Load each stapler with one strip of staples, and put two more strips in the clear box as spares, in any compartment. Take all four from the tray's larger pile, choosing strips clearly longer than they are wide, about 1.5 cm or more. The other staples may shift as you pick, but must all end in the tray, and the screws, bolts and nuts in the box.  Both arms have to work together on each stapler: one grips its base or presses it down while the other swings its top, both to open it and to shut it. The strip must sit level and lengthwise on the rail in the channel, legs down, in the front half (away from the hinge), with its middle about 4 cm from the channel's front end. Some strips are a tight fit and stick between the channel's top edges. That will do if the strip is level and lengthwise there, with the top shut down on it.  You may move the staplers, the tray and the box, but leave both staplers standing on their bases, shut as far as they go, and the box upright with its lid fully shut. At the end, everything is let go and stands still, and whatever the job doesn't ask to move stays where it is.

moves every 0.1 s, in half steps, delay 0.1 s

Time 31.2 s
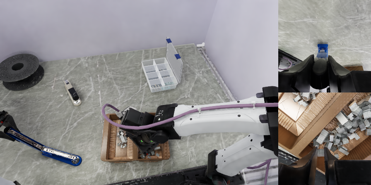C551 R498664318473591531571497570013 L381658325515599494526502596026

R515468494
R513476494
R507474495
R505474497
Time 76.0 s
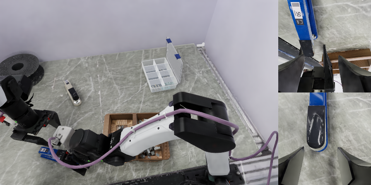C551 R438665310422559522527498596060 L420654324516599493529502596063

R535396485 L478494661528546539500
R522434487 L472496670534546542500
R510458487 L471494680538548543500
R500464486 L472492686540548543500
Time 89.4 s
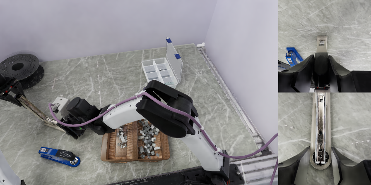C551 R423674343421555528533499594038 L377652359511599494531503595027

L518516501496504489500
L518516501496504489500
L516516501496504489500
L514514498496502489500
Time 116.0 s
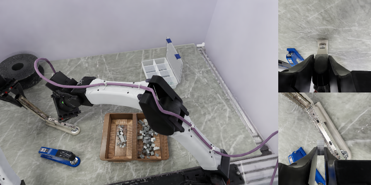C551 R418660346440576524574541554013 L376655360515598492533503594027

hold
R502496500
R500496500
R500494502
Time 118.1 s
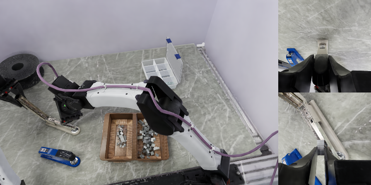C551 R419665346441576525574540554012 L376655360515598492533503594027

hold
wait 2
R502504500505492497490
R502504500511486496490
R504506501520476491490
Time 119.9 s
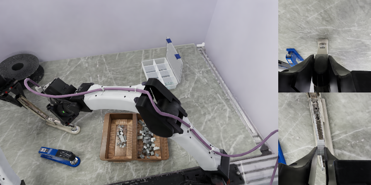C551 R419665346438574524546510588013 L376655360515599492532503595027

R506506499521480497490
R507508497519486507490
R513506494518488511490
R513506494516492517490
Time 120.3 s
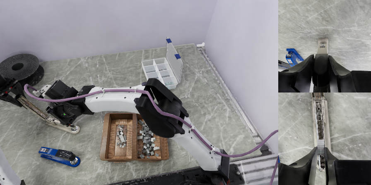C551 R418666346432569526539503592013 L376655360515599492532503595027

R513506494515494519490
R511506494510496512490
R509506495506498503490
R509506495
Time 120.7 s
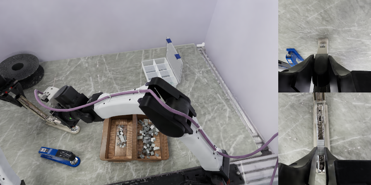C551 R419666346426560529537501593013 L376655360515599492532503595027

R509506495
R509504495
R509504495
R509506495
R509506495
R509506495
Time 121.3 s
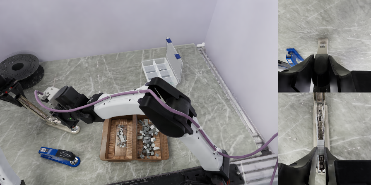C551 R419666346426560529537500593013 L376655360515599492532503595027

R509504495
R509504495
R509504495
R509504495
R509504495
R509504495
R509504497
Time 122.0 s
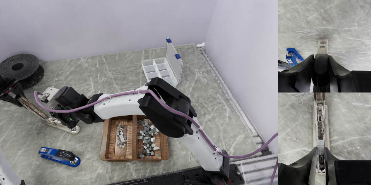C551 R419666346426560529537500593013 L376655360515598492533503595027

R507504497
R504504499
R504504499 L496500501
R504504501 L496500501
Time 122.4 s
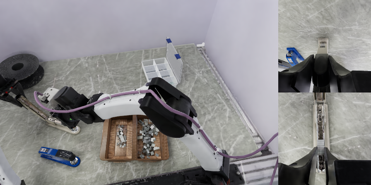C551 R419666345426561529536500593013 L376655360516598491533503594027

R504504501 L496500501
R502504500 L496500501
R502504500
R502504500
R502504500
R502504500
R502504498
R500504498
R500504498
R500504498
R500504498
R500504498
R500504500500500500529
R500502500500500500529
R500502500500500500526
R476474508504500513500
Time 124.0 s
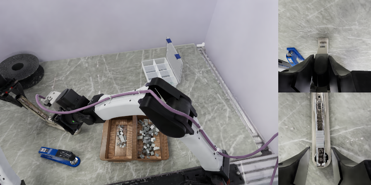C551 R424671344432568527536499593040 L376655360516598492533503594027

R459456514507500521500
R459456514506500523500
R459456514507500521500
R472454510510498526510
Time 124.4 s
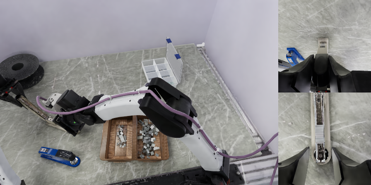C551 R424671343432568527536499593041 L376655360516598492533503594027

R489454502510496528510
R509460495510494526517
R526460488510494524511
R511444492510494524508
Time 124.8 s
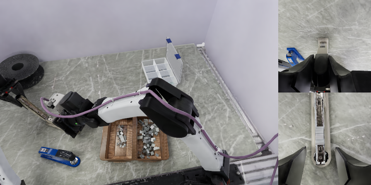C551 R425672343428564528536499593056 L376655360516598492533503594027

R494436497510494524500
R486440502509494520500
R490456498506494513500
R496468497505494509500
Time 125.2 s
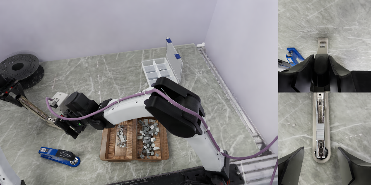C551 R426668343424558529536499593060 L376655360516598492533503594027

R499470496505494509500
R499472496503496509500
R498476498503496507500
R498486500
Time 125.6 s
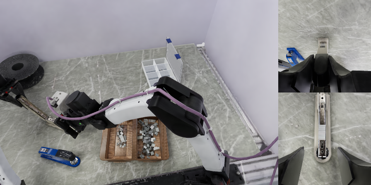C551 R426665342422556529534499594060 L376655360516598492533503594027

hold
R504510501
R504512501
R502508500
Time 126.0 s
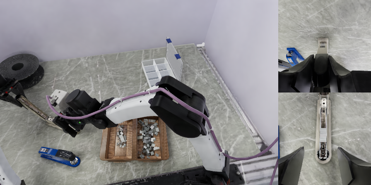C551 R425663342420554528533499594060 L376655360516598492533503594027

R502508502
R502508502
R502508502
R502508500
R502508502
R502508500
R504526503
R504546503
R504568503498502498500
R501586504
R501576504
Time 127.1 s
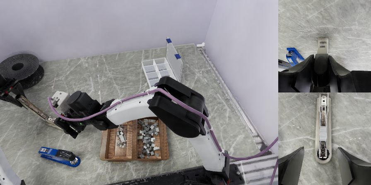C551 R425666342420554528533499594060 L376655360516598492533503594026

R501554504
R499524504
R495508505
R497510506500502502494
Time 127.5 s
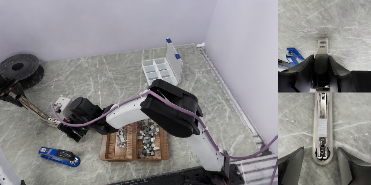C551 R426673342421555528533499594060 L376655360516598492533503594026

R499514504500502500494
R502516502498502498488
R504516499498502498488
R504512499498502498488
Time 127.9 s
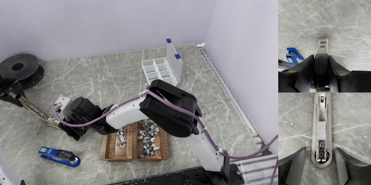C551 R425673343421554528533499594050 L376655360516598492533503594026

R502504498498500498488
R500500500500500500488
R500500498500500500488
R500500498500500500488
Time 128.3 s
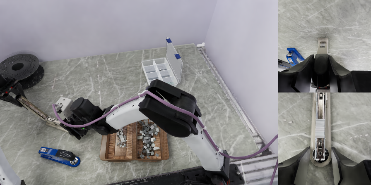C551 R426674343421554528533499594038 L376655360516598491533503594026

R500500498500500500494
R500500498500500500494
R500500498500500500494
R500500498500500500504
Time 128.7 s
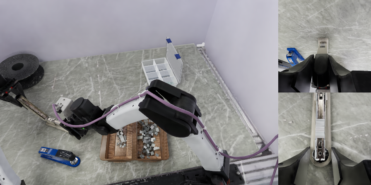C551 R426674343421554528533499594038 L376655360516598491533503594026

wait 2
L517494495
L532488489
L558476481
L581466473
L605464464
L622468459493500493500
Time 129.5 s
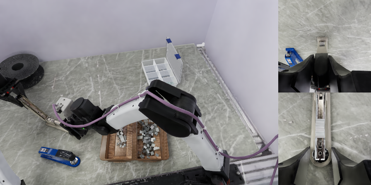C551 R426674343421554528533499594038 L379652359511599495532501595027

L626484458491500490500
L622500457490498488500
L614518462490496488500
L605530466493494491500
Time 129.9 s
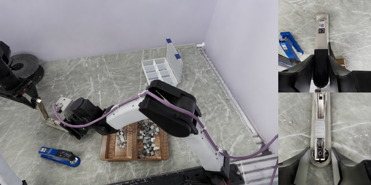C551 R426674343421554529534499594038 L396648353512599494535502594027

L592544470495494495500
L581552475498494498500
L568562481
L557568483
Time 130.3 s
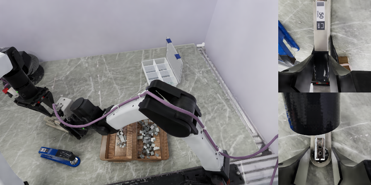C551 R426674343421554528533499594038 L410655348514599491534504594026

L542562489
L532552493
L523540498
L523550494
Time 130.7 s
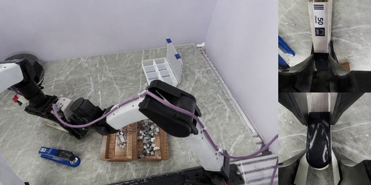C551 R426674342421554528533499594038 L415663346513599493533503594026

L526562492
L528570492494502497500
L523564494492502497500
L523556494492502497500
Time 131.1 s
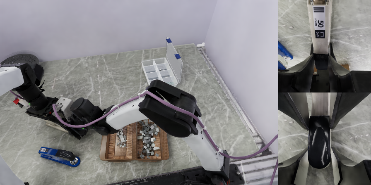C551 R426674342421554528533499594038 L416665345513599495532500595026

L521556493490502496500
L521556493490502496500
L521552493490502496522
L521546493490502496522
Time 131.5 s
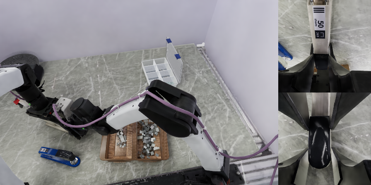C551 R426674342421554528533499594038 L416666345513599496532500595028

R500500500500500498515 L513524496490502498521
R500500500500500498515 L499486504496500497505
R511478496500500498520 L486450510498500498509
R519456493498500500508 L475422514498500498507
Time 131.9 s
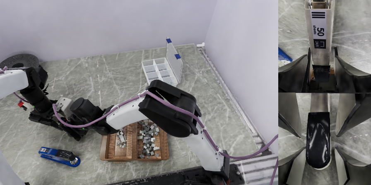C551 R426674343421554529534499594054 L417668345514599493533502594052

R533420487498500500507 L460410508496502497508
R541384482 L446412493494502497500
R548356479499496504500 L431424477490504498500
R554344480501492504500 L422432467488506498500
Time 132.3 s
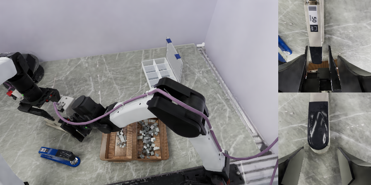C551 R432666341423558529534499594061 L409655350514599496530499596059

R585382477499484494494 L432444469490508498500
R613426476497478481494 L444458471490510496500
R644472473493470468488 L472480473488512496500
R659494469492464464488 L489494480488510496500
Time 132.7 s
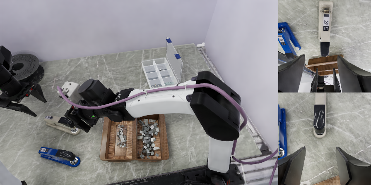C551 R443650339424559527531497595054 L399646348514599497528499596059

R664500462490458462488 L500504486490510496500
R665498458490456464488 L502508490492508499500
R657500455489456466488 L501508494494506499500
R653508454489456468489 L501508496494506499500
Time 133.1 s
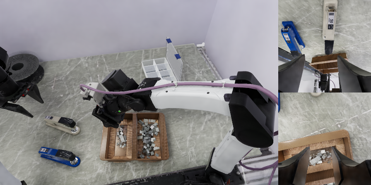C551 R467649338434573516518495598037 L398645346515599495530500595059

R633534455490462476492 L501508496494506499500
R614556458490470484500 L500506498
R583560463491478492500
R553550472494484501500
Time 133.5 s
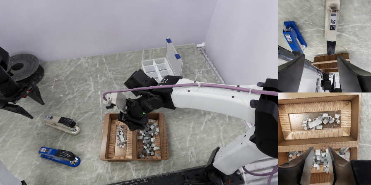C551 R489656333444583505505497600027 L398647345516598492532503595059

R517518484497486508500
R495496491500490512500
R482482499501492516500
R480480499499492516500
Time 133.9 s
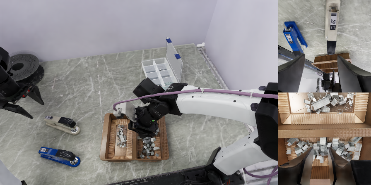C551 R496662331448585501501499600027 L398647345516598492533503594059

R482482499500494514500
R482484497498494514500
R484486497500496512500
R488488498501496508500
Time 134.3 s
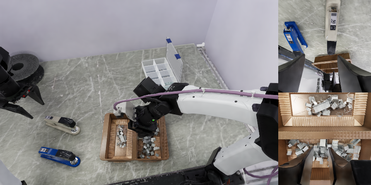C551 R495661331445584500500500600027 L398647345515598492533503594059

R494494499
hold
hold
hold
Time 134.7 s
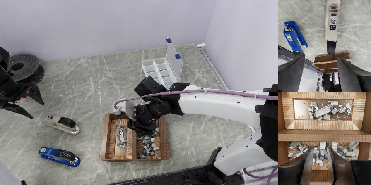C551 R493659331442581500498499600027 L398647345515598492533503594059

hold
R507516505498512498500
R513528508498522498500
R513546508498522498500
R511554510500520498500
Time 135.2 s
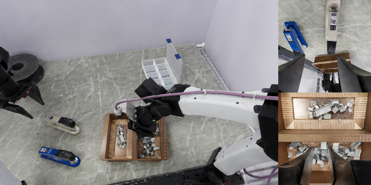C551 R494662330442582500501500600027 L398647345515598492533503594059

R502536514504514501500
R495520515504512501500
R495508517504510501500
R498508514502508498500
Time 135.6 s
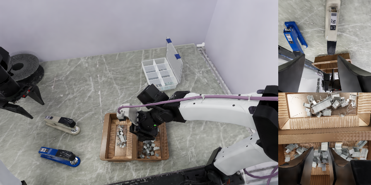C551 R495667330442581503505500600027 L398647345515598492533503594059

R502510511501508496500
R505512507499508496500
R505510505499506496500
R506508503
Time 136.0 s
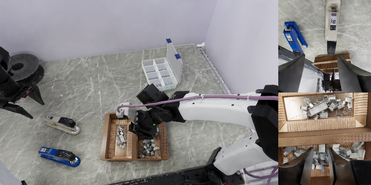C551 R494667331441581505507499600027 L398647345515598492533503594059

R504504501
hold
hold
hold
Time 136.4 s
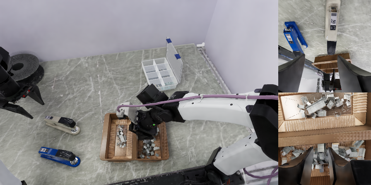C551 R495668332442582505508499600027 L398647345515598492533503594059

hold
R498502500
R498504500
R498512500
R498516500
R498520500
R496520501
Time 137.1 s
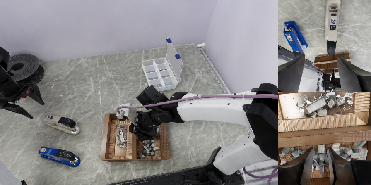C551 R495670332443582505508500600027 L398647345515598492533503594059

R498516502
R500512498
R503506496
R505504497
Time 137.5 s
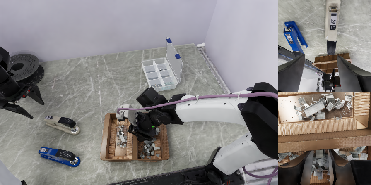C551 R494671332442581506508499600027 L398647345515598492533503594059

R505504497498500498495
R505504497498500498495
R505504497498500498492
R505504497498500498492
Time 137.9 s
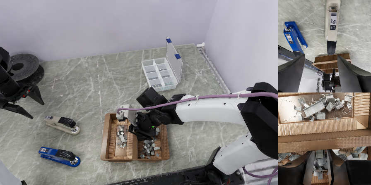C551 R494671332442581506508499600022 L398647345515598492533503594059

R503502496498500498492
R503502496500500498493
R503502496500500498494
R503502496500500498495
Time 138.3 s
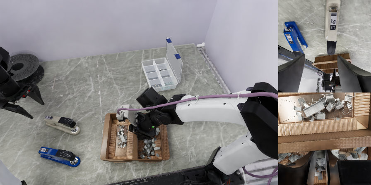C551 R494671332442581506508499600015 L398647345515598492533503594059

R503502496500500498495
R500494498500500498506
R500488498
R500468500
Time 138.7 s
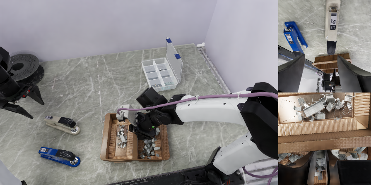C551 R494671332442581506508499600015 L398647345515598492533503594059

R502448500
R502426500
R497406504
R489416504503500507500
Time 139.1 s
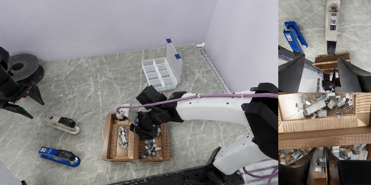C551 R496668331445584504509501600015 L398647345515598492533503594059

R489438504503498507500
R492464501501498506500
R491472503503498507500
R485470506505498509500
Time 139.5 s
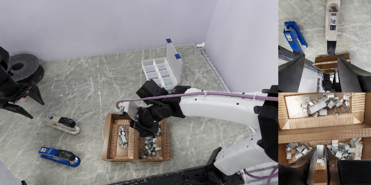C551 R497663331446584504509501600015 L398646345515598492533503594059

R483468507505498509500
R483470507505498509500
R485472508505498509500
R489484502503498507500
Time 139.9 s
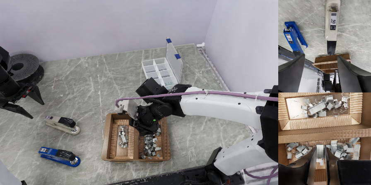C551 R496661332445583505509500600015 L398646345515598492533503594059

R496494499
R496500497
hold
hold
